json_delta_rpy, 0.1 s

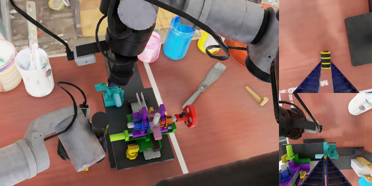R 427 82 264, 2 23 -97, 100 -5 1, 5. L 328 172 54, 25 -7 -97, -24 -97 1, 23. Camera 38 198 856, 49 -26 -83, -28 -95 14

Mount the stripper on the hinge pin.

{"right": {"grip": 0.29}, "left": {"grip": 0.47}}
